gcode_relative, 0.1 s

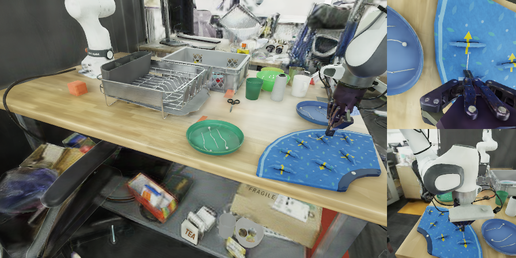R 506 -137 34, 1 2 -100, -82 57 0, 1. Camera 179 524 414, 75 -38 -54, -44 -90 2

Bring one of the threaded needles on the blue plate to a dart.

G91 G1 X0.0 Y0.0 Z0.0 A0.0 B0.0 C0.0 S0.0
